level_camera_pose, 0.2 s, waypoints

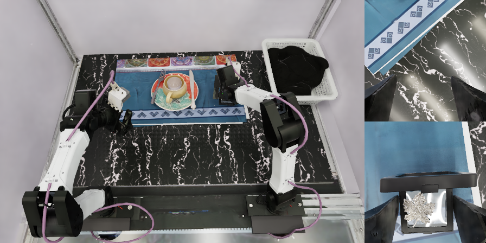R 174 924 665, 10 73 68, 99 -2 -13, 69. L -237 808 474, 48 66 58, 78 -1 -63, 71. Camera 982, -2 87 50, 100 3 0
R543731416510573568599498487069 L441702369548566558578499437071

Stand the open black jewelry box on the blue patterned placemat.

R539730427500569573600499500057 L441702368548566558578499437071
